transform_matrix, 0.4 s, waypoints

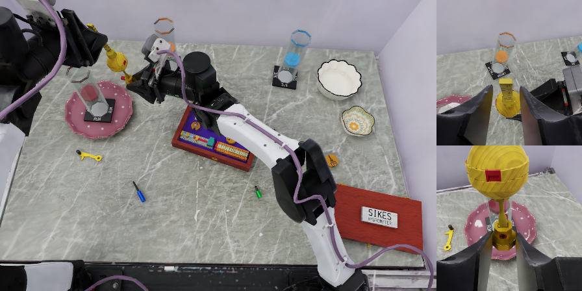R 455 193 205, 28 96 -5, 96 -28 0, 25. L 454 241 356, 90 -37 -23, -32 -92 22, 32. Camera 11 12 851, 40 -4 -92, 1 -100 5
right matrix: 0.011 0.960 0.279 0.455 0.052 -0.280 0.959 0.193 0.999 0.004 -0.053 0.205; gripper: 0.025
left matrix: 0.292 -0.324 0.900 0.454 0.126 -0.920 -0.372 0.241 0.948 0.222 -0.228 0.356; gripper: 0.032

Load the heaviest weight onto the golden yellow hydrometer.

right matrix: 0.006 0.963 0.271 0.455 0.051 -0.271 0.961 0.193 0.999 0.008 -0.051 0.205; gripper: 0.011
left matrix: 0.271 -0.326 0.906 0.457 0.136 -0.919 -0.371 0.238 0.953 0.223 -0.204 0.360; gripper: 0.000
